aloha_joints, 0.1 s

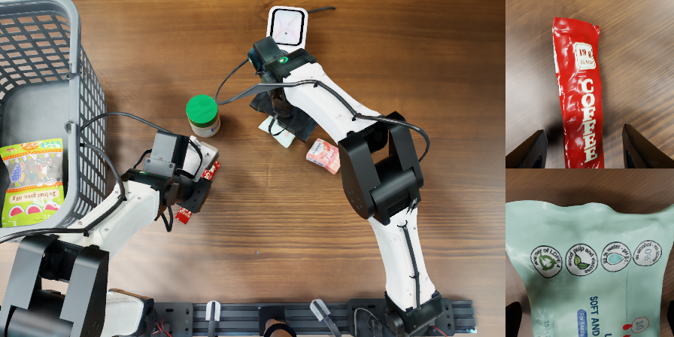R joints 29 136 108 -60 6 65, 419 -47 19, 9 -7 -99, -60 -80 0, 101. L joints -14 88 36 -21 9 13, 268 149 18, 26 -24 -94, -52 -85 8, 47. Camera 30 29 904, 30 0 -95, -2 -100 -1
[-0.253, 1.528, 0.631, -0.366, 0.158, 0.220, 0.47, 0.500, 2.369, 1.884, -1.041, 0.111, 1.126, 1.00]

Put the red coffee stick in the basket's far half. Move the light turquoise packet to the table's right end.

[-0.251, 1.542, 0.629, -0.369, 0.154, 0.223, 0.41, 0.500, 2.370, 1.877, -1.032, 0.110, 1.111, 0.95]
